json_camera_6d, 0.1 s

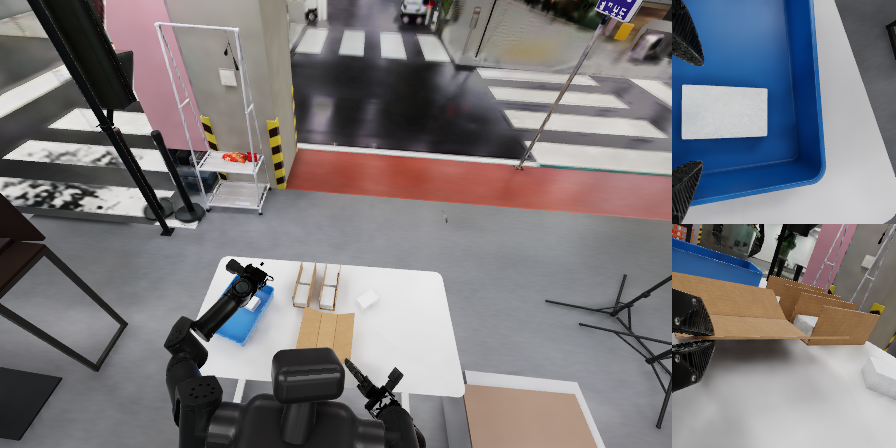R 46 562 1211, -53 -35 77, 46 64 62, 3. L -402 331 1367, -34 52 78, 44 -65 62, 84. Camera 1330, 3 -68 -73
{"right": {"position": [0.046, 0.562, 1.211], "rotation": [0.707, -0.685, 0.177, 0.463, 0.637, 0.616], "gripper": 0.003}, "left": {"position": [-0.402, 0.331, 1.367], "rotation": [-0.831, -0.556, 0.012, 0.441, -0.645, 0.624], "gripper": 0.084}}

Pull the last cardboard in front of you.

{"right": {"position": [0.044, 0.579, 1.223], "rotation": [0.704, -0.686, 0.183, 0.468, 0.642, 0.607], "gripper": 0.017}, "left": {"position": [-0.402, 0.331, 1.367], "rotation": [-0.831, -0.556, 0.012, 0.441, -0.645, 0.623], "gripper": 0.083}}
